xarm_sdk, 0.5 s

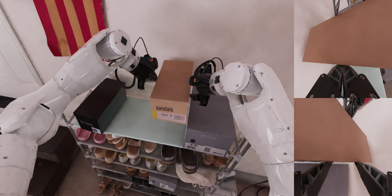R 639 -34 454, 55 52 -65, 70 14 70, 59. L 628 114 444, 45 -47 -76, -89 -16 -43, 0. Camera 102 -42 859, 69 26 -68, 36 -93 0
right.set_servo_cartesian([638.9, -33.9, 453.9, 133.0, -17.0, 118.4])
right.set_gripper_position(580)
left.set_servo_cartesian([627.6, 113.6, 443.6, -150.3, -29.5, -95.7])
left.set_gripper_position(0)

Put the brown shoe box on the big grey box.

right.set_servo_cartesian([651.8, -100.0, 468.9, 132.1, -16.8, 118.8])
right.set_gripper_position(583)
left.set_servo_cartesian([637.6, 23.9, 458.5, -142.9, -29.8, -102.6])
